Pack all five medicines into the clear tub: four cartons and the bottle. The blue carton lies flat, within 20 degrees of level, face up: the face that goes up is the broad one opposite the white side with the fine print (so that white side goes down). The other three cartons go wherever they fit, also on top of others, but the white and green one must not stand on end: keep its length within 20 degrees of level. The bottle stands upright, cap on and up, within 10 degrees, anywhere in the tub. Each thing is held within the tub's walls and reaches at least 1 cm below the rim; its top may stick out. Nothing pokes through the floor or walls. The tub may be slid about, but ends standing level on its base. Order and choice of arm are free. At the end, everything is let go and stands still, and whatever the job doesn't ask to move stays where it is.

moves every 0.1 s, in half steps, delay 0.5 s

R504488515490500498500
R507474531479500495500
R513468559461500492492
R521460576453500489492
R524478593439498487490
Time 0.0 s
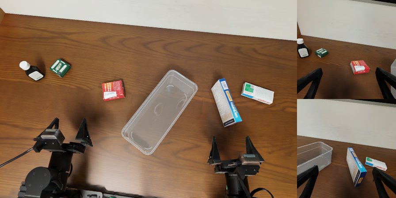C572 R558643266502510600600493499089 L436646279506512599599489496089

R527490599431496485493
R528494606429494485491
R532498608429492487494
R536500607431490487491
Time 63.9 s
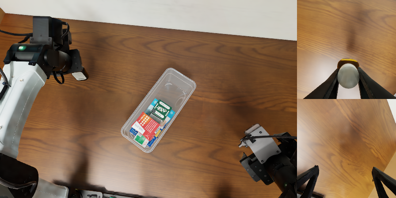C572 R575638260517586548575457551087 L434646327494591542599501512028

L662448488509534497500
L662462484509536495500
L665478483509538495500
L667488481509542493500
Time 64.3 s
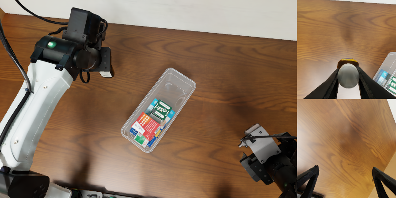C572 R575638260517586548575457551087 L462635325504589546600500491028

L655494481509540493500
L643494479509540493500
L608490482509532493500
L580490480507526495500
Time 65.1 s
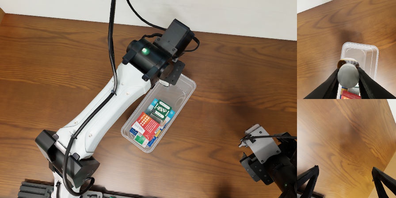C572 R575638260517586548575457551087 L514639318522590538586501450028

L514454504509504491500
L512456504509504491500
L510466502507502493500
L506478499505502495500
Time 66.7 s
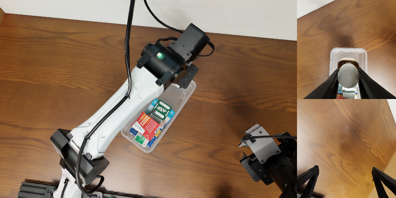C572 R575638260517586548575457551087 L522637317527588539582501442028

L500510500
L500506500
L500506500
L500506500
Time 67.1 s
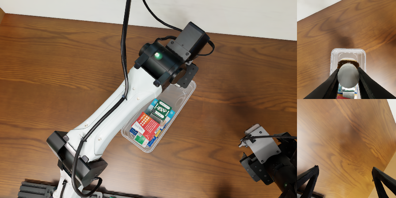C572 R575638260517586548575457551087 L522635316528587540582500442028

hold
hold
hold
L493538493495500505500
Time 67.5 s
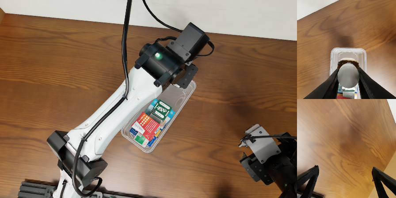C572 R575638260517586548575457551087 L521636316527588539582500442028

L488574484491500509500
L489604482491500509500
L496608487495500503500
L503594492500500500500
L503580494502500498500
L506548499505500495500
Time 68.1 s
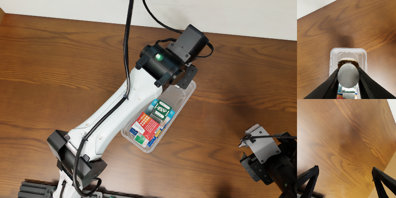C572 R575638260517586548575457551087 L521640316527588538582501442028

L506524503505500495500
L503502505
hold
hold
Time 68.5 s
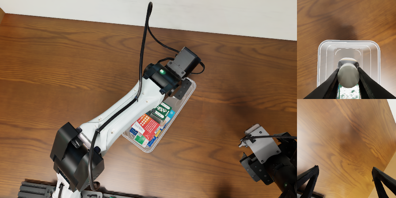C572 R575638260517586548575457551087 L521661315525590536581501441028

hold
hold
hold
hold
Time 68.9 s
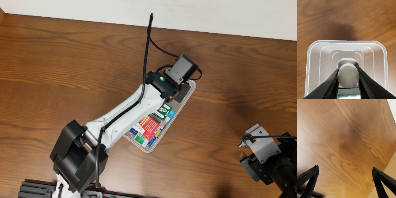C572 R575638260517586548575457551087 L523666315527588538581501441028

hold
L498500498500500500527
L498500498500500500527
L498502500500500500515
L498510500
L496514497
L498512498
L498508500
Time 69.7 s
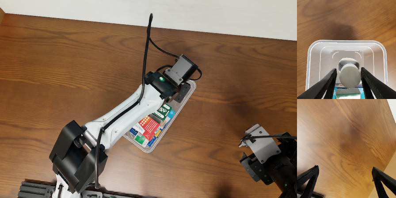C572 R575638260517586548575457551087 L523665315528588539581500441047

L500506502
L502452500505500497500
L502398500509500491500
L476390472509498491506
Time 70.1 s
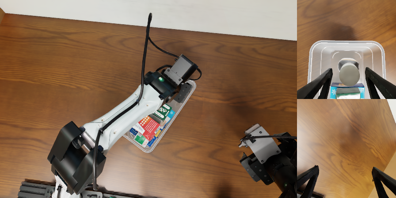C572 R575638260517586548575457551087 L522664315528588539581500441054

L455388451512498490506
L422410417512498490513
L406442399509500491510
L401452392512500490514
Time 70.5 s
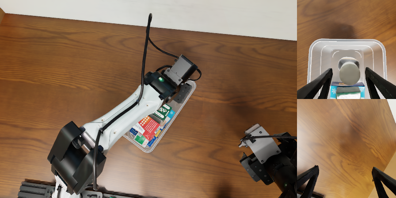C572 R575638260517586548575457551087 L521664314527589538581501441054

L405446392514500488510
L416446404514500488512
L426452416514500488508
L445478439507498495507
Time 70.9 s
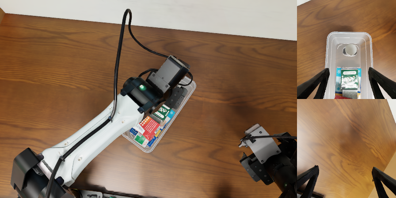C572 R575638260517586548575457551087 L512648305532585543581499441067

L459498453
L478510474
L488514488497498506500
L494510497
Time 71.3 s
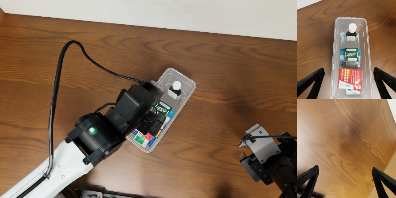C572 R575638260517586548575457551088 L496638286539578549580498441084

L494510499
L496508499
L496508499
L496508499
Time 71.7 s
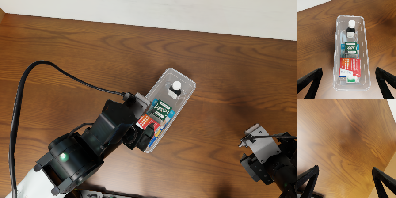C572 R575638260517586548575457551088 L490635279541575551580497440089

L496506499
L498506500
L500504500
hold
hold
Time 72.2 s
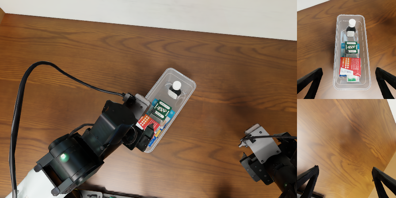C572 R575638260517586548575457551088 L490636279540576551580497440089

hold
hold
hold
hold
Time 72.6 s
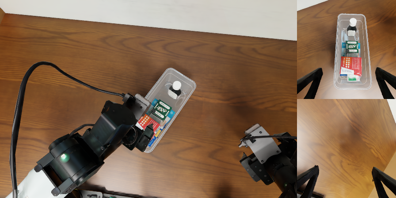C572 R575638260517586548575457551088 L489636279539576551581498441089

hold
hold
hold
hold
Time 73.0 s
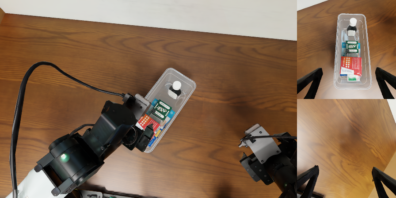C572 R575638260517586548575457551088 L489636279539576551581498441089

hold
hold
hold
hold
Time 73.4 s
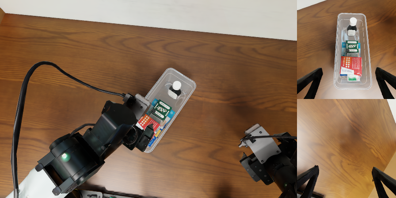C572 R575638260517586548575457551088 L489637279539577551581498441089

done
